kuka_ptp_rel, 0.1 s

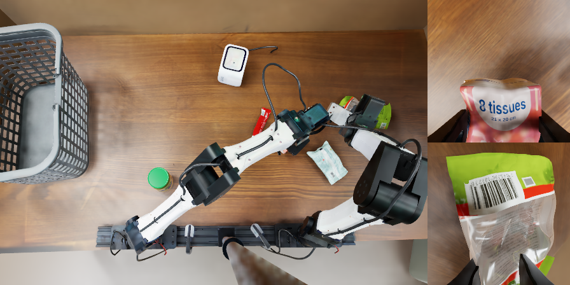R joints -23 103 48 5 14 -89, 372 -459 45, 47 -48 -74, 69 -33 65, 30. L joints -58 144 126 -57 -4 -11, 301 -214 42, 20 -21 -96, -73 -68 -1, 50. Camera 26 33 893, 30 0 -95, -1 -100 0

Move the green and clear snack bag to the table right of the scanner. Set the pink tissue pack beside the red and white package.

R: PTP_REL {A1 -0.08, A2 -0.06, A3 0.03, A4 -0.13, A5 -0.12, A6 -0.03}
R: GRIP(6.4)
L: PTP_REL {A1 -0.10, A2 0.36, A3 0.18, A4 0.02, A5 -0.17, A6 -0.03}
L: GRIP(32.4)
